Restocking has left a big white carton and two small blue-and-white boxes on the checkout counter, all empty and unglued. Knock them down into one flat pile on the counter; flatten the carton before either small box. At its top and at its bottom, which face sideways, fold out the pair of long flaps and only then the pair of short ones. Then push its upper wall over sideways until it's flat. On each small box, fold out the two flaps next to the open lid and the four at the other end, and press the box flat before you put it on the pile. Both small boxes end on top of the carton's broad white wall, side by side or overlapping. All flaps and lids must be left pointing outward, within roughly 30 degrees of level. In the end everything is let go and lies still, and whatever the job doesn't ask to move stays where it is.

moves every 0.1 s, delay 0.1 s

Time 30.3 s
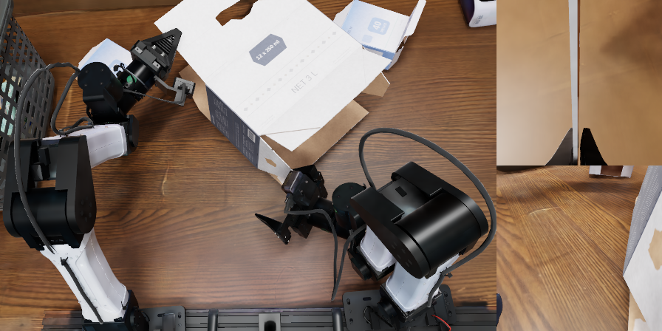C571 R494706302418536544549505587100 L453668376562495578475593526002

R503474496500505498500
R519467502501511497500
R524465508503514498500
R530469508506516500500
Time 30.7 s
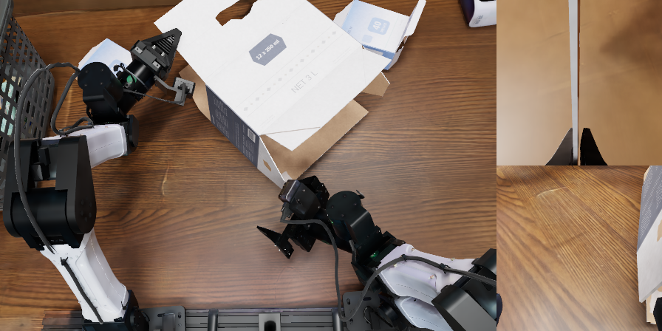C571 R499702296424546545554507584100 L453668376562495579475593526002

R535477506507518500500
R532482506507516501500
R521489508490522514500
R511498508470527527500
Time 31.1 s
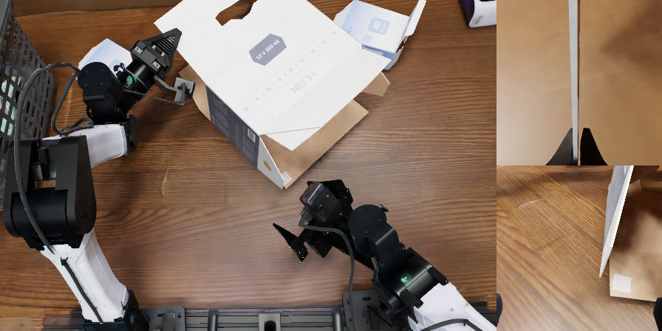C571 R507694297430541559568511573100 L453668376562495579475593526002

R507504505455532538500
R506505503448534544500
R506504503445536547500
R505504502444536549500
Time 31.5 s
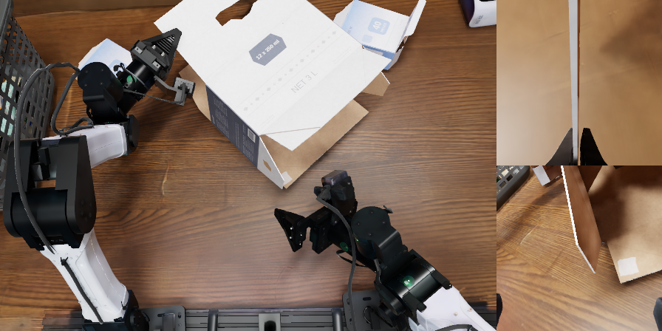C571 R507695297432542560570560538100 L453668376562495579475593526002

R511488512463533539500
R517473522482531526500
R523471528494529513500
R527470533500529506500
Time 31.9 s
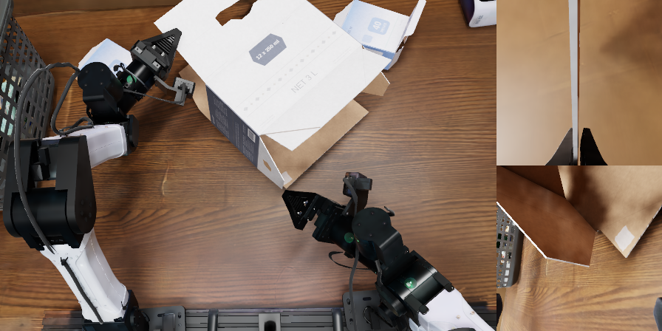C571 R511693300438542566553585496100 L453668376562495579475593526002

R529469534503528504500
R532469534505528503500
R532465534507528503500
R532463534508528503500
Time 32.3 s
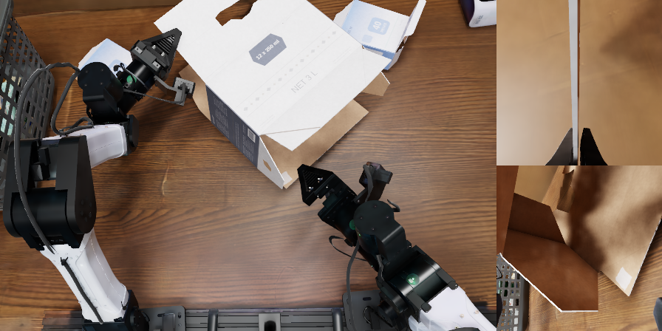C571 R518687309455540580548586484100 L453668376562495579475593526002

R533462534508529502500
R535463533508529502500
R535463532508529502500
R536464531507529502500
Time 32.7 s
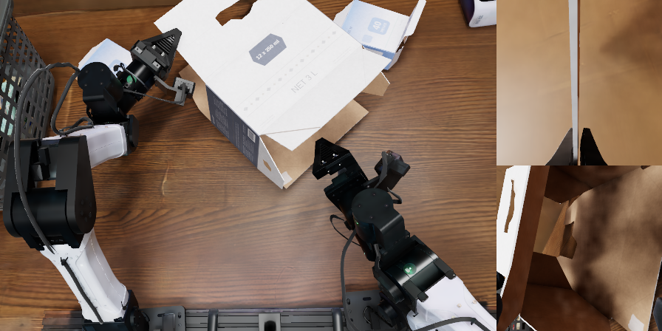C571 R526678318479535591542588476100 L453668376562495579475593526002

R534464531507528502500
R532464532508528502500
R524470529507524501500
R518476524505519501500
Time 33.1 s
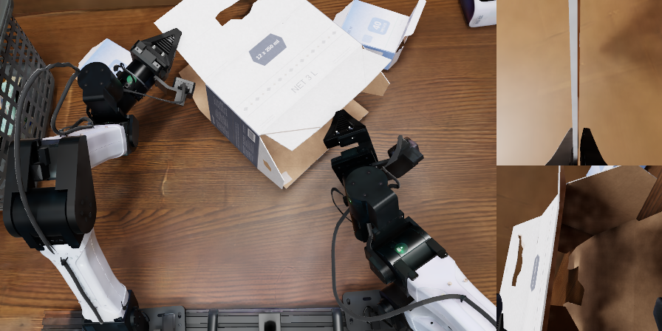C571 R532673327498532595536589471100 L453668376562495579475593526002

R514481519504515501500
R511479516505512501500
R509480515504510501500
R508482514504509501500
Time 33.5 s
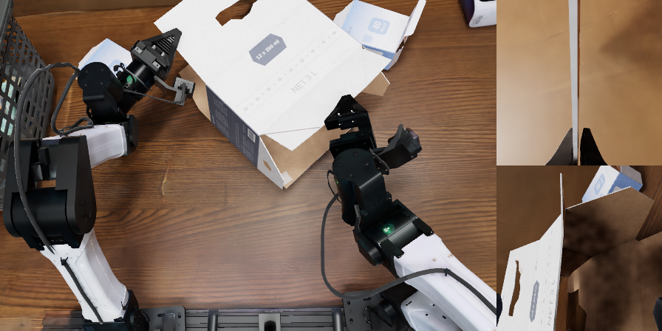C571 R534672331509532594533588466100 L453668376562495579475593526002

R507482514504509501500
R507483514504509501500
R507483512504508501500
R506484509504506501500
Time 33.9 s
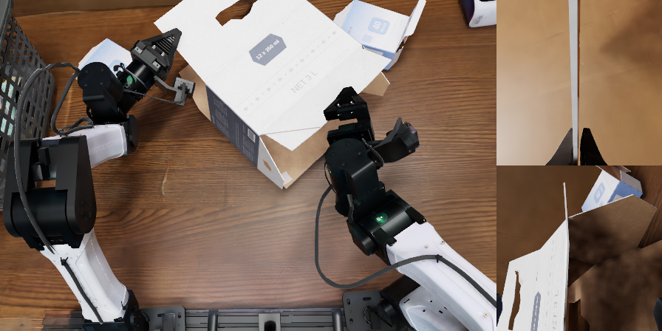C571 R534671334514532594531588465100 L453668376562495579475593526002

R506485507504504501500
R505485506504504500500
R505486506504503500500
R505489505503503500500
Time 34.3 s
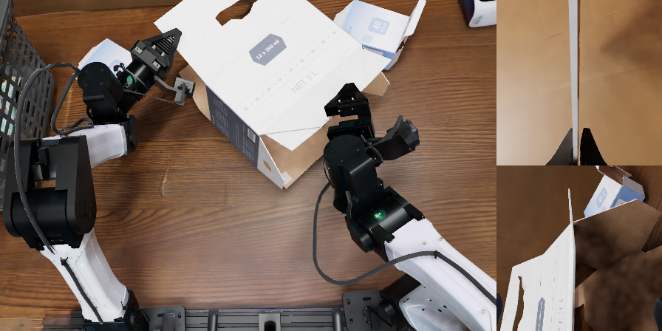C571 R534669335515530594530589467100 L453668376562495579475593526002

R504495502
R501497501
hold
hold
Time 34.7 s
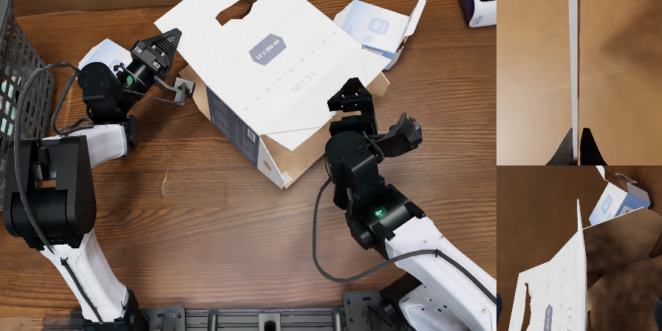C571 R535667335517529594529590467100 L453668376562495579475593526002

hold
hold
hold
R504513507498499500460
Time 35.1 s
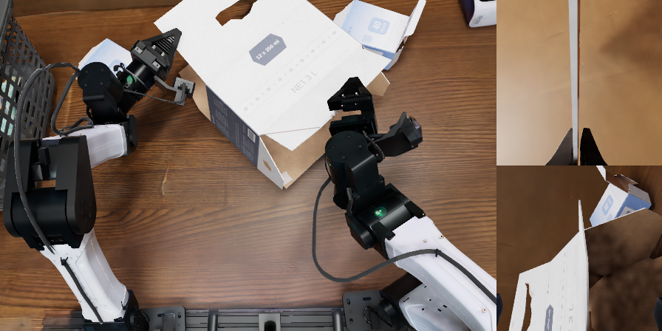C571 R535667335517529594529590467100 L453668376562495579475593526002

R509525515497498501460
R508529513496497500467
R502524514497496500485
R499515515499495502493
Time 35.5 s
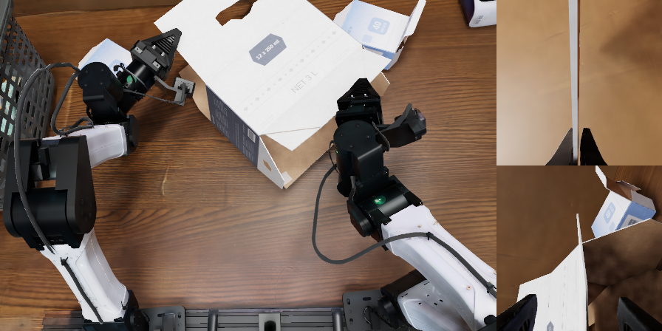C571 R539669342519526595527591469047 L453668376562495579475593526002

R499510517500496502500
R498506514500496502500
R497504513501496502500
R497503512501496502500
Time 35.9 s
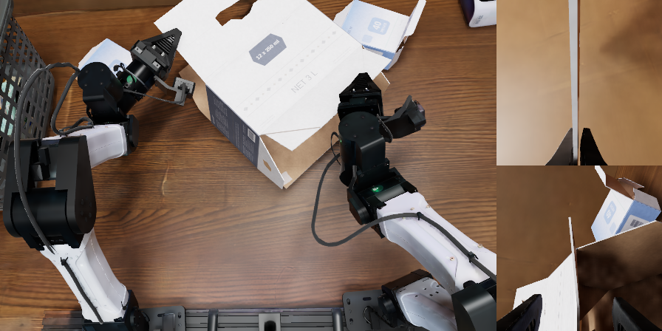C571 R540671347518525595525592471046 L453668376562495579475593526002

R498505511501496502500
R498505510500496502500
R497505509500497502500
R497505508500497502500
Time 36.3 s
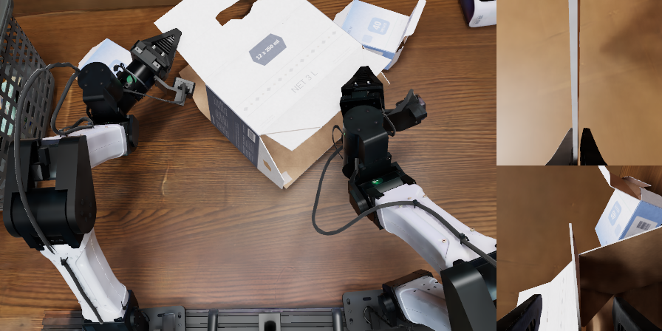C571 R541672350517525595524593472046 L453668376562495579475593526002

R497504508500497502500
R497503505500498501500
R495501502
R495501500
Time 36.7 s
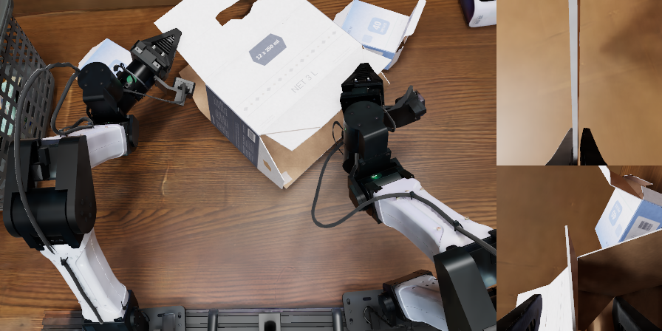C571 R541673352516524596523593472046 L453668376562495579475593526002

R496500500
R496501500
R496500500
R496501500
R496501500
R497501500
R498501499
R498501499
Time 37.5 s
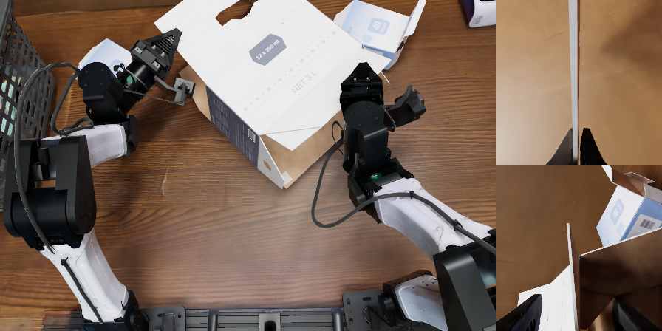C571 R540673352515524596523593473046 L453668376562495579475593526002

hold
hold
R500501499500500500460 L499496493501500500540
R500501499500500500460 L498493486502500500540
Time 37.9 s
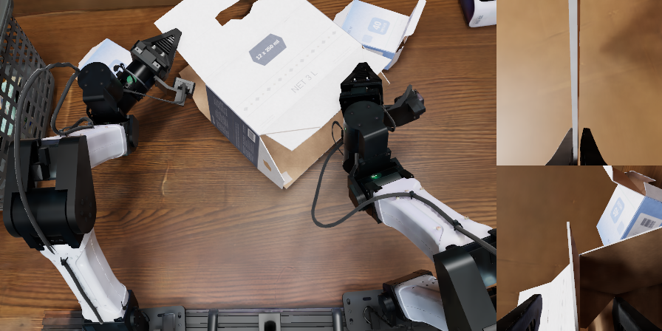C571 R540673352515524596523593473023 L453669376562495579475594525018

R500501499500500500478 L485489481501500500540
L472486480500500500540
L465487483500500500540
R502503496 L464490482499500499520
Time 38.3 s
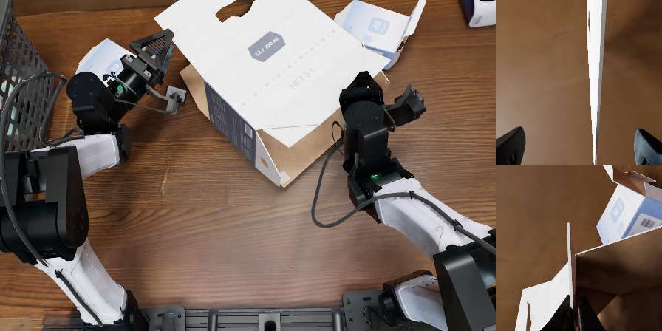C571 R540673352515524596524593473003 L446665370560494579474593527085

R504504493 L467492481
R505506490499500501498 L469493481497502499500
R507505493499492500498 L480494487484504480500
R508501497500484501498 L492498493470506462500
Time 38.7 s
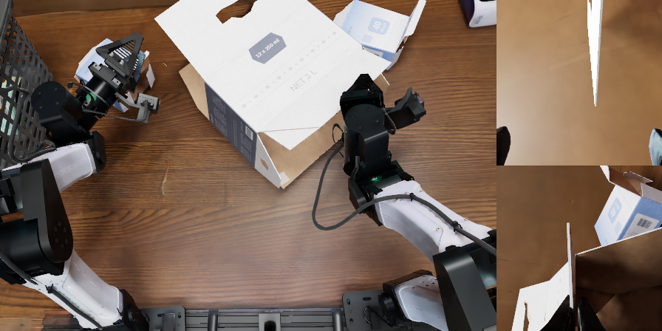C571 R541674351514524596524593473003 L436661364560494580476594525090

R507495505501477500498 L500502497458507447500
R501491510501473500498 L499502498452507440500
R494495510500470500498 L498502499449506436500
R490499509498468501498 L498501500448506434500
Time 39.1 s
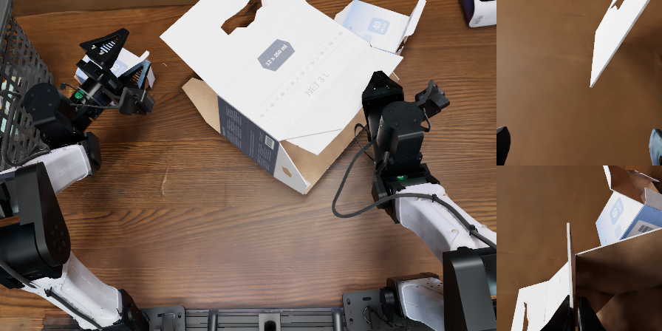C571 R548674353497525597528593477003 L437662363562494578527595486090

R486499510498467501498 L497501500447506433500
R485498509499466502498 L497501500447506433500
R483498507500466502498 L497501500447506433500
R483498506500466502498 L496501501447505434500
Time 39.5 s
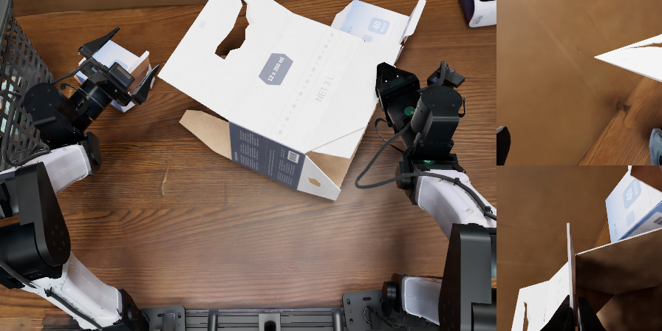C571 R549674357472526592532593483003 L437662363562494578572544446090

R483498504501469502498 L503509490459504451500
R484497503501471502498 L510516480472502469500
R486497501501475502498 L514519475483501484500
R487496501501477501498 L514518474489500491500
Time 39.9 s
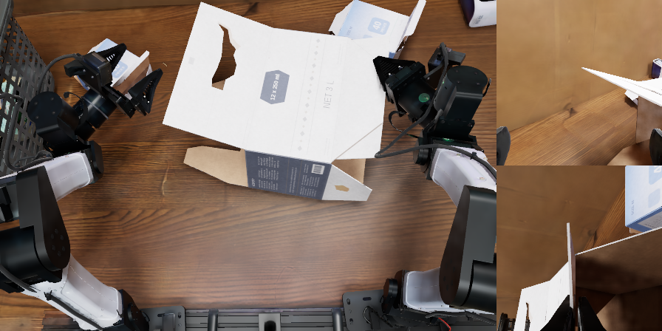C571 R546674360449526582534594491003 L439667357562498578578493438090

R488496502501478501498 L516519474491501495500
R490496502502479502498 L514521474492500496500
R491496502502479502498 L514522474492500497500
R492496502502479502498 L514524474492500497500
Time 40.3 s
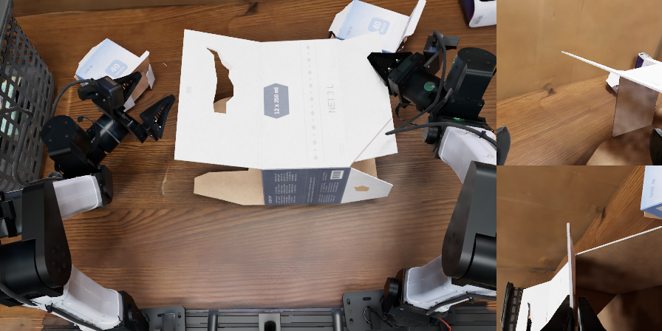C571 R544674362432526569534594497003 L445676345564504577576483438090

R491495502503480502498 L514522475493500498500
R492495501504481502498 L513525476492500498500
R492495500503482502498 L513527476491500498500
R493495501504482502498 L513530477490500498500
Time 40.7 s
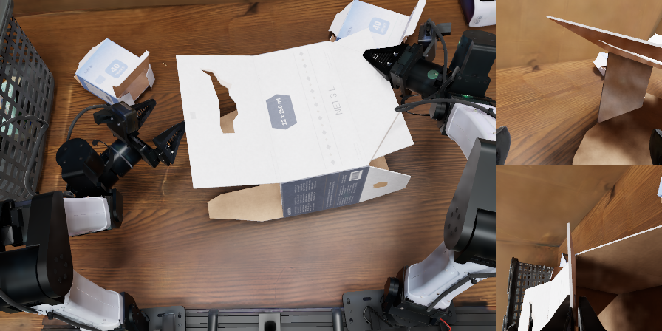C571 R541674364421526556532595502003 L450685335565510575575476438090

R495494500505485501498 L510523483492500498500
R496494501506490500498 L513523484491500498500
R497494501507494499498 L518525482490500498500
R497496502505497499498 L519525483490500498500
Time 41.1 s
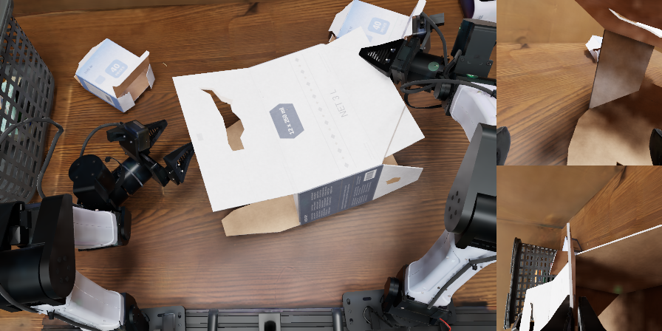C571 R540674364417525550533594508003 L455690329567514573574472439090

R498497503503498500498 L525520494493499498500
R500498503 L529516505496498498500
R500499502 L526515508496498498500
R500499502 L521514510496496499500
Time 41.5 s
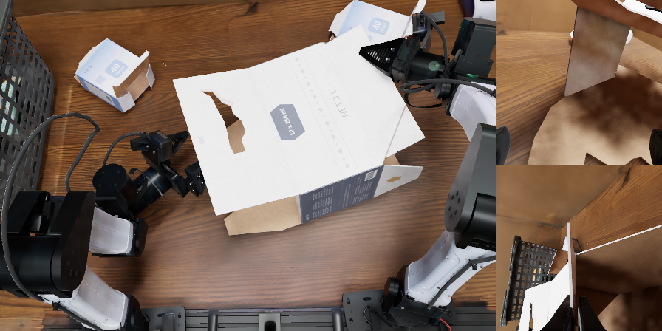C571 R540673364417524550533594510003 L465693326570516570571470436090

R500499502 L517509513497495499500
L516506514498496499500
L512504515499496499500
L510503514500496499500
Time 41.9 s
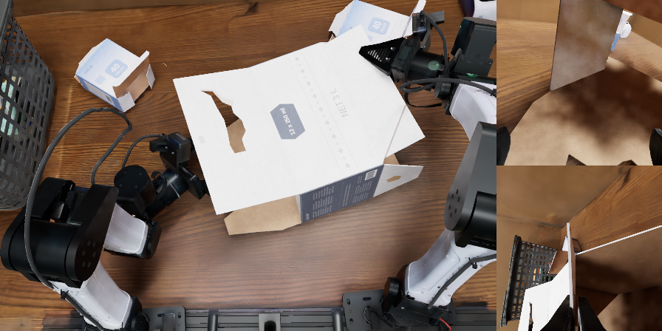C571 R540673364417524550533594510003 L471696326569517570572468438090

R500498500 L509503513500496499500
R500498500 L509504513500497499500
R500498500 L508503513
L509503512
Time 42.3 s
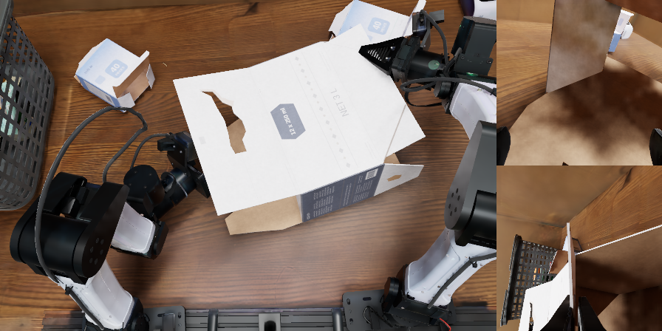C571 R540673365416523550533594511003 L474696327568517571572469438090

L508502511
L506502511
L503502511
L502502510
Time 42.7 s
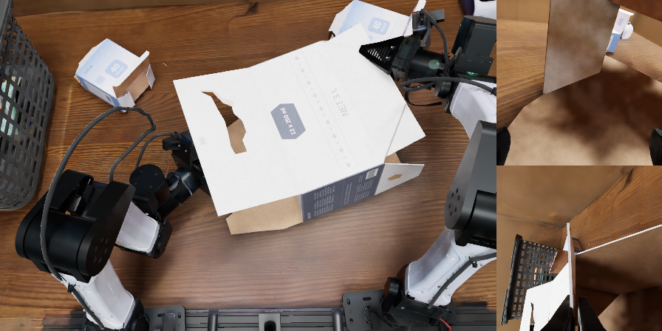C571 R540673365416523549533594511003 L475696328568517572573469439090

L502502510
L502502509
L503502509
L502501507
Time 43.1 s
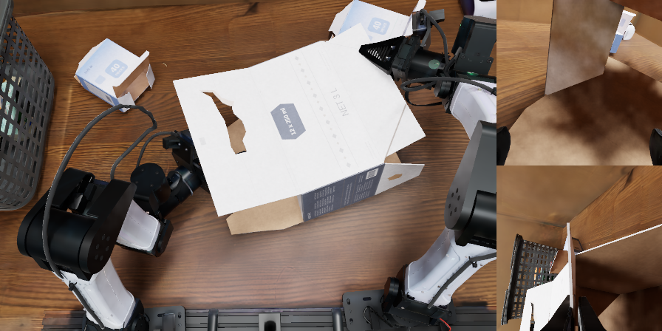C571 R540673365416523549533594511003 L476697329567517572573469439090

L501501504
L500500502
hold
hold
